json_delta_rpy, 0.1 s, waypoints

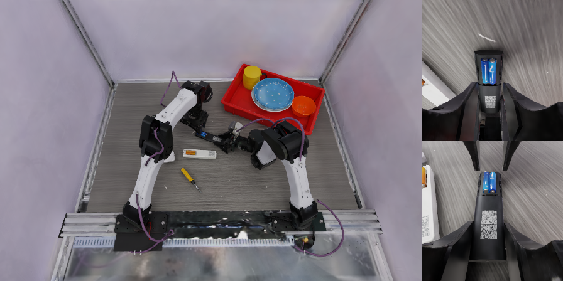R 368 -5 16, 41 91 -8, 91 -41 0, 40. L 409 80 53, 4 14 -99, 91 -41 -2, 32. Camera -166 16 953, 49 1 -87, -1 -100 -2

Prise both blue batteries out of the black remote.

{"right": {"position": {"x": -10.0, "y": -5.7, "z": -27.6}, "rotation": {"roll": -3.0, "pitch": 6.3, "yaw": -0.2}, "grip": 0.28}, "left": {"position": {"x": -0.7, "y": -1.7, "z": -5.4}, "rotation": {"roll": -0.6, "pitch": 0.2, "yaw": -0.8}}}
